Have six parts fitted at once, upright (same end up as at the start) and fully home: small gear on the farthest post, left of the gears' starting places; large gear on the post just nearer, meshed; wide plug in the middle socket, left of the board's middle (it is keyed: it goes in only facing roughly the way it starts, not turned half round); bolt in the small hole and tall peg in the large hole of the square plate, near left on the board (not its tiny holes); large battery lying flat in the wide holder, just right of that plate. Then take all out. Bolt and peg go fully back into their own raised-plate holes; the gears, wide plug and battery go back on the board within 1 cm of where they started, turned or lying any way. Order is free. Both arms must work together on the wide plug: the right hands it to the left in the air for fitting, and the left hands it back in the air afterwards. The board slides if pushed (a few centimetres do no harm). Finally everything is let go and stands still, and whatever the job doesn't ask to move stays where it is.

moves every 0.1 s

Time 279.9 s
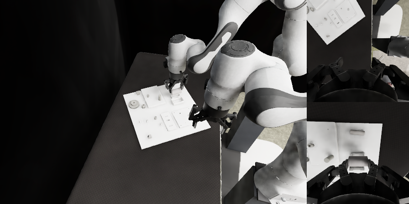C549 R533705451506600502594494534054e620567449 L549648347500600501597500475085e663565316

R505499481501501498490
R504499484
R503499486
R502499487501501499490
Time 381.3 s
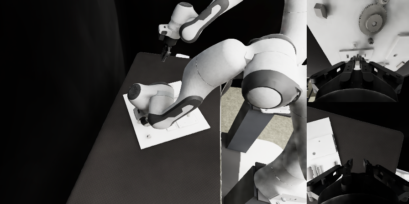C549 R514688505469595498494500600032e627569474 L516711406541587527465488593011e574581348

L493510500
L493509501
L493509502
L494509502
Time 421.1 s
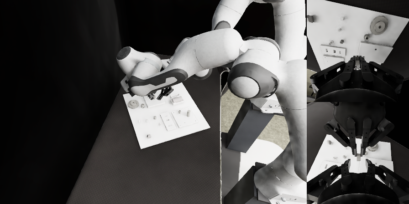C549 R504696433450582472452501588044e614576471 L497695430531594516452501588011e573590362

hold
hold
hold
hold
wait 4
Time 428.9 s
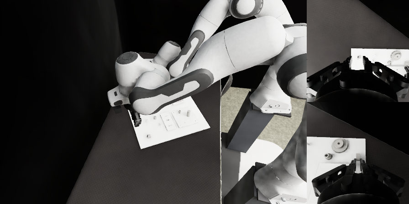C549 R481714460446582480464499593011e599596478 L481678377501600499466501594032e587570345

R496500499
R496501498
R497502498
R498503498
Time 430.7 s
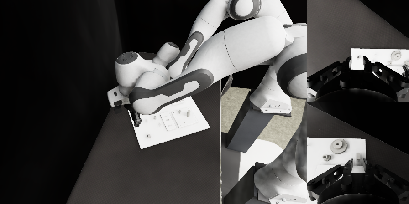C549 R480715460446582480465499593035e598597477 L481678377501600499466501594032e587570345

R503463499498506497524
R507452496497512494515
R522455487496518491506
R536461479496522489500
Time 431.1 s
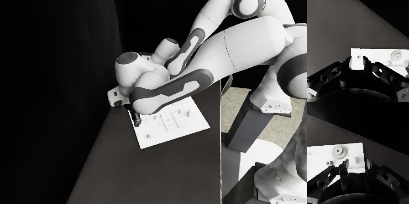C549 R479708459447583483476504597054e599592472 L481678377501600499466501594032e587570345

R550472472496524488500
R558480471496525488500
R549484481498519491500
R549485484497519491500
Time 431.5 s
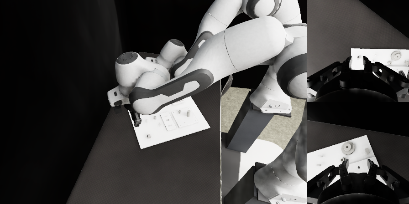C549 R489705450452587491497509600054e603582457 L481678377501600499465501594032e587570345

R550485485497522491500
R542486491497517493500
R545485485496519492500
R549485481495521491500
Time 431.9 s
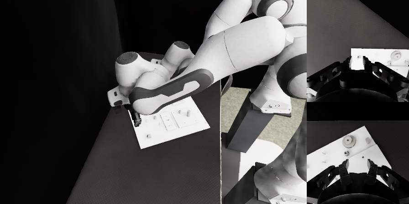C549 R498705446458591497515510598054e607577446 L481678377501600499465501594032e587570345

R541486487496517493500
R545486482495519493500
R549487480494521492500
R542488486495517493500
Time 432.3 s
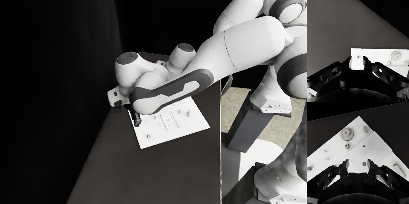C549 R506704441464593502534512593054e612573437 L481678377501600499465501594032e587570345

R545488482495518492500
R548488480494521491500
R541489486495517493500
R545490482495518492500
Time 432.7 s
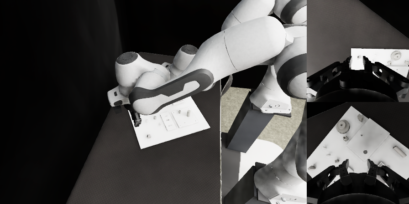C549 R514703436470595504548511587054e617571432 L481678377501600499465501594032e587570345

R549490480494520491500
R542491485495516493500
R545491482494518492500
R549491480493521491500
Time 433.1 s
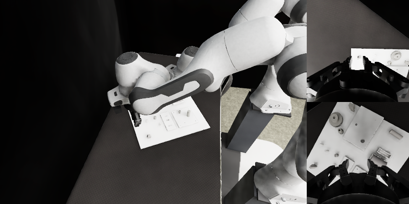C549 R523703430478597506565510576054e623568430 L481678377501600499465501594032e587570345

R543492485494517493500
R546491481494518492500
R550492479493520491500
R543492483494516492500
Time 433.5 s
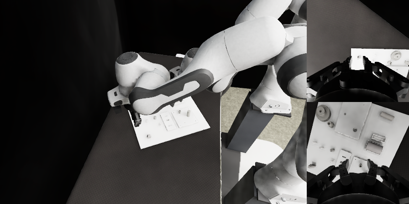C549 R532702425485599507578508562054e627565430 L481678377501600499465501594032e587570345

R546493480493517492500
R549493479493520491500
R542494483494516493500
R538503485494517492500
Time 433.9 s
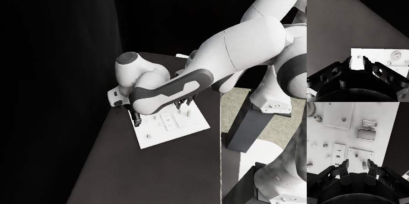C549 R540702419492600505588504548054e630564430 L481678377501600499465501594032e587570345

R534511488494517492500
R531516490494517492500
R524518491495512494500
R518519493496507496500
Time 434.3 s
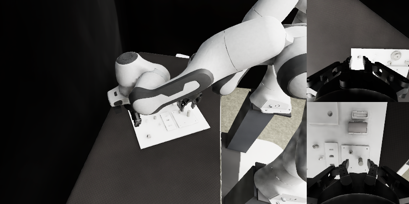C549 R546706418498600503593501536054e630564429 L481678377501600499465501594032e587570345

R513518494496504497500
R510516496497503498500
R506513497497502499500
R504511498497501500500
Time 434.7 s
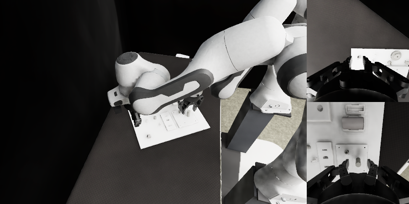C549 R548711417500600503594499533054e628566427 L481678377501600499465501594032e587570345

R502511497497500500500
R502510497496499500500
R502508497496499500500
R502505497497499500500
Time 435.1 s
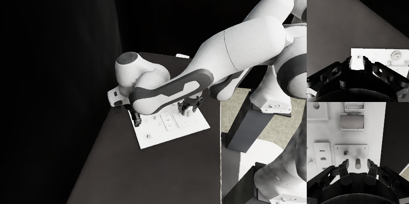C549 R548713418501600503594498533054e626567426 L481678377501600499465501594032e587570345

R502503497497500501500
R502501496497500501500
R502500496497500501500
R503500496497500500500
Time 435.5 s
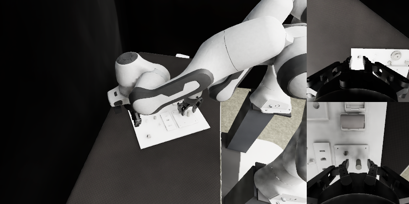C549 R547714417500600502594499533054e625567426 L481678377501600499465501594032e587570345

R503500497497499500500
R503500498
R503499500
R503499500
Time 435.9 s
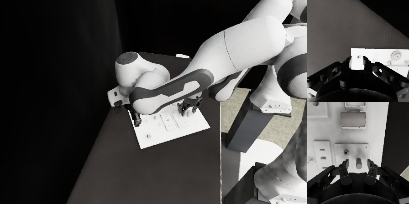C549 R547714417500600500594500533054e625567426 L481678377501600499465501594032e587570345

R503499500
R503499500
R503498500
R502498500
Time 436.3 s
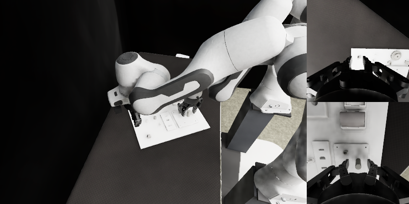C549 R548714417500600500594500534054e625567426 L481678377501600499465501594032e587570345

R501497499
R501497499
R501498499
hold
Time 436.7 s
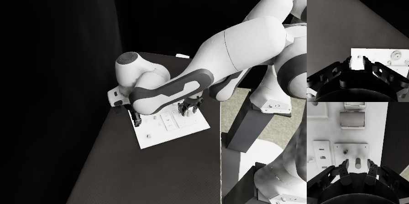C549 R548714417500600500594500534054e626567426 L481678377501600499466501594032e587570345

hold
hold
hold
hold
R499500500500500500460
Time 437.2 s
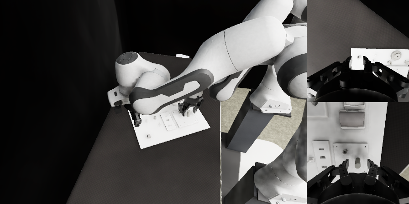C549 R548714417500600500594500534052e626567426 L481678377501600499466501594032e587570345

R499500500500500500460
R499500500500500500460
R499500500500500500460
R499500500500500500468
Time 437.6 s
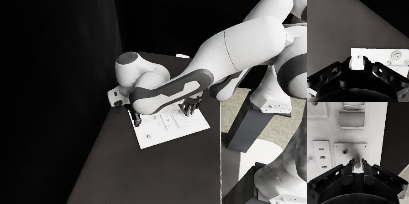C549 R548714417500600500594500534018e626567426 L481678377501600499466501594032e587570345

R499500500500500500478
R500500500500500500485
R499500500500500500485
R500494500500500500485
R501488501
R501479501
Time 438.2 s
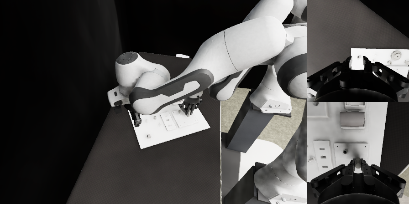C549 R548713417500600500594501534015e626566427 L481678377501600499466501594032e587570345

R501470501501501499490
R493463507501501496490
R485459513500502494490
R474469521500502493490
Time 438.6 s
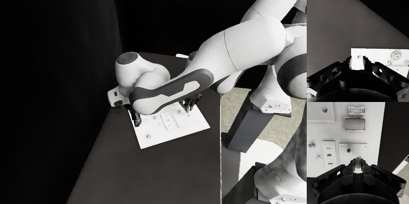C549 R546704418502600498594499534015e630564431 L481678377501600499466501594032e587570345

R464481528501502493490
R459493533502501493490
R467501527503500494490
R465507525503500493490
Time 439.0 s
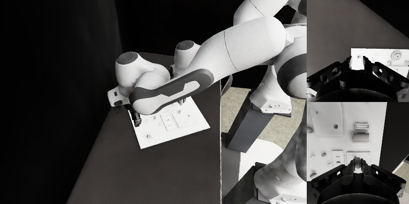C549 R537699426506600498594495533015e627565433 L481678377501600499466501594032e587570345

R463509524503500493490
R457508526502500492490
R463507521502500493490
R461507523502500493490
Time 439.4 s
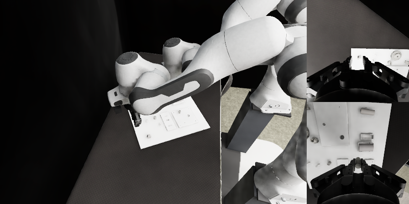C549 R527699433510599499594491533015e619570431 L481678377501600499466501594032e587570345

R460507522501500493490
R459507522501500493490
R462507519501500493490
R468512516501500494490
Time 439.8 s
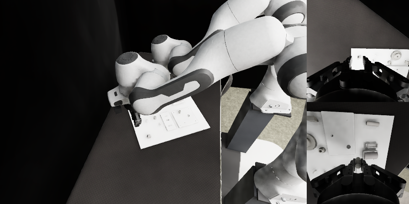C549 R518699440514599499594487532015e611575431 L481678377501600499466501594032e587570345

R473516511501499494490
R478518508501499495490
R481518506501500495490
R484515506500500496490
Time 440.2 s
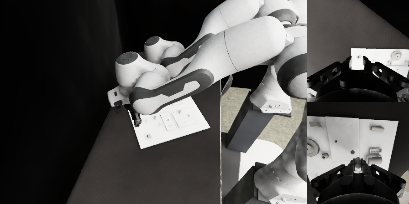C549 R513703443517599500593484533015e605580431 L481678377501600499466501594032e587570345

R486512505500500496490
R487510505500500496490
R488509504500500496490
R488509504500500497490
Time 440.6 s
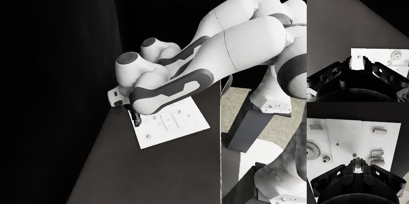C549 R511705444519598500593483533015e602584431 L481678377501600499466501594032e587570345

R490508503
R492507502
R494505500
R495504499
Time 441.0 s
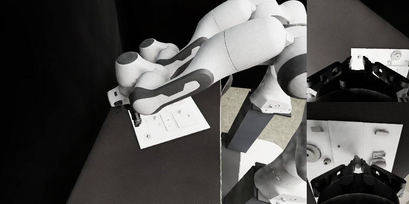C549 R509706445519598500593482533015e600585431 L481678377501600499466501594032e587570345

R496503499
R497503499
R497503500
R497503501
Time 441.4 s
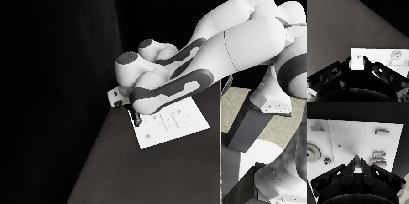C549 R509707445520598499593481533015e600586431 L481678377501600499466501594032e587570345

R498502501
hold
hold
hold
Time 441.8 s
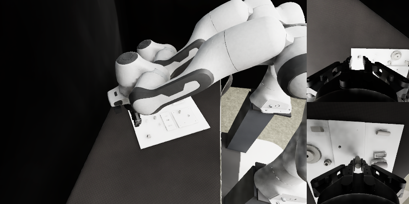C549 R508708445521598500592480533015e599588431 L481678377501600499466501594032e587570345

R501498500
R501498500
R501498500
R501499500
R501499500
R501499500
R501499500
R501499500
R501499500
R501499500
R501499500
R501499500
R501499500
R501499500
R502500500
R502502500500500499490
R502505500
R502507500
R501508500
R501509500
R500510500
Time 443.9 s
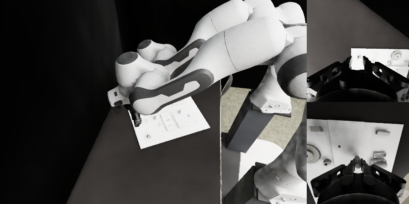C549 R508708445521598500592480533015e599587431 L481678377501600499466501594032e587570345

R499511500
R498512500
R497512500
R495512500
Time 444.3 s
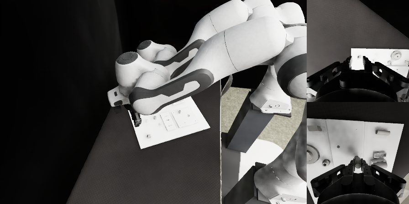C549 R509709445522598499592480533015e598588431 L481678377501600499466501594032e587570345

R494512500
R493511500
R493510500
R493509500
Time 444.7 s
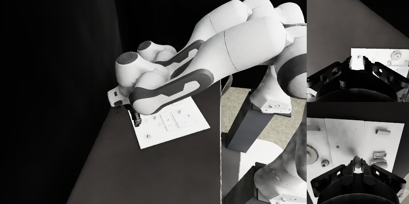C549 R509709445522597499592479532015e598588431 L481678377501600499466501594032e587570345

R492508500
R492508500
R492508500
R493506501
R495504501
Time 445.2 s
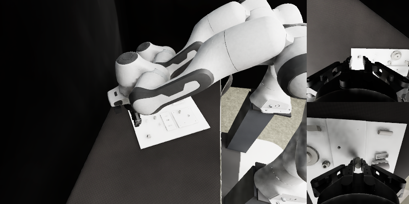C549 R508711445522597499592479533015e597590431 L481678377501600499466501594032e587570345

R497502500
hold
R498499500
R498499500
R499499500500500505490
R501500500500500509490
